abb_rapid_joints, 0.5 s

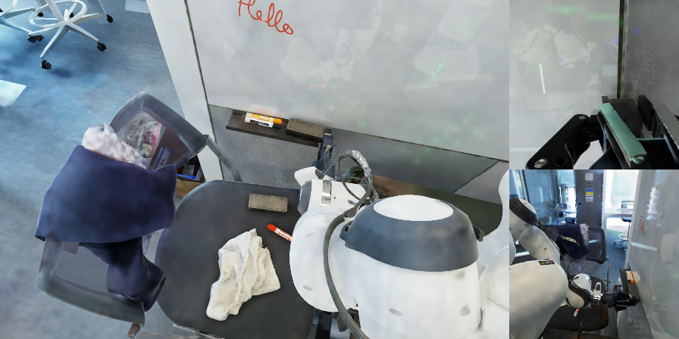R joints 44 69 -44 -134 -79 132 96, 370 -326 129, 12 -99 0, 0 0 -100, 36. Camera 415 260 843, 16 -48 -86, -95 -32 0
MoveAbsJ [44.3,69.5,-43.7,-133.8,-78.9,132.0,95.6], vmax, fine, tool0;
g_MoveTo 36.1;

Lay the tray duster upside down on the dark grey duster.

MoveAbsJ [46.1,67.5,-44.5,-136.5,-79.2,132.0,95.7], vmax, fine, tool0;
g_MoveTo 0.2;
